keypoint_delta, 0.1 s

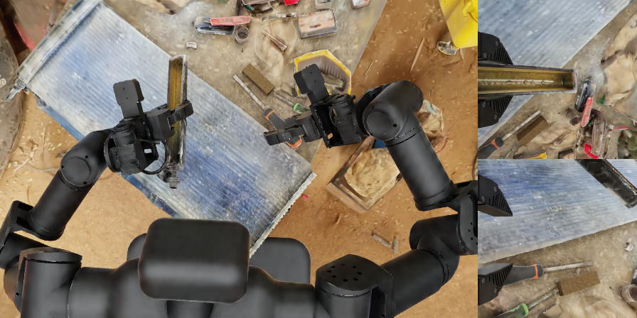R 89 1318 299, -53 85 7, 73 41 55, 67. L -145 1287 347, 26 83 50, 94 -33 6, 38. Camera 1429, 0 98 17, 100 0 0

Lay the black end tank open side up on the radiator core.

R483497512542537504538504509 L494506505424519509493488511
